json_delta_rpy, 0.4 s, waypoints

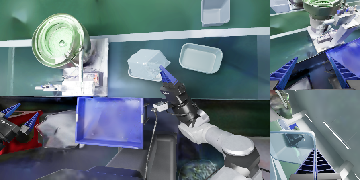R 409 -172 216, 72 52 45, -10 -58 81, 5. L 235 419 199, 75 -30 -59, -36 -93 2, 103. Camera 304 -203 853, 4 20 -98, 2 -98 -20

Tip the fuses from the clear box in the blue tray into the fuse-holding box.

{"right": {"position": {"x": 19.7, "y": -27.2, "z": 27.8}, "rotation": {"roll": 2.2, "pitch": 13.1, "yaw": -8.9}, "grip": 0.00}}
